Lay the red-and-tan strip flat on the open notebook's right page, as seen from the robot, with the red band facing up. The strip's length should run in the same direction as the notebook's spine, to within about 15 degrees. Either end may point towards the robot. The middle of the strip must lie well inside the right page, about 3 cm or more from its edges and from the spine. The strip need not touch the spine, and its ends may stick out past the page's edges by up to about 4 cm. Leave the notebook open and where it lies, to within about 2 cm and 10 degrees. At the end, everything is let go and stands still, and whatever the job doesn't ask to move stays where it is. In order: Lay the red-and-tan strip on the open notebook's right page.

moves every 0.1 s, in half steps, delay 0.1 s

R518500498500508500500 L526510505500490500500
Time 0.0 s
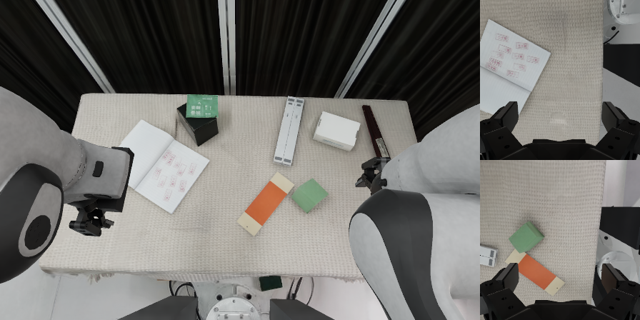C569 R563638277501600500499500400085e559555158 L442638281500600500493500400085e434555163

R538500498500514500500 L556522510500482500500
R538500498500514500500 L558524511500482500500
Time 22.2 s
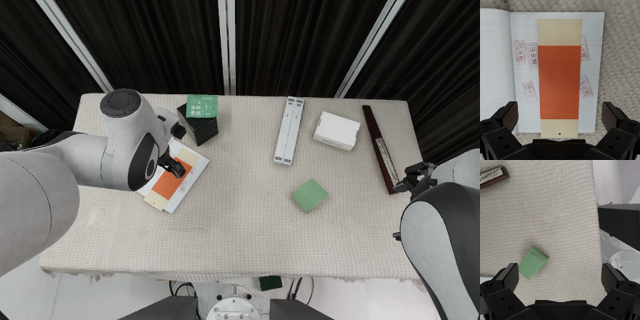C569 R579638275500600500479500402085e557555158 L451692317500600500585500447085e440553230

hold
hold
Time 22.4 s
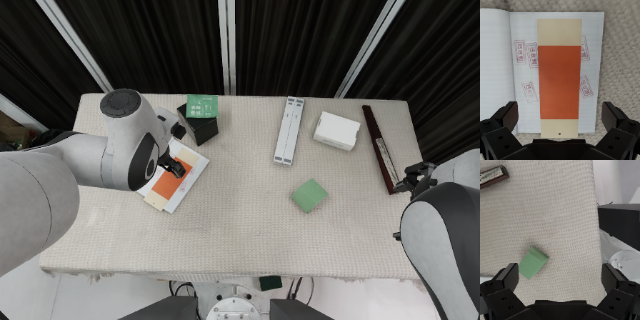C569 R579638275500600500479500402085e557555158 L451692317500600500585500447085e440553230

done
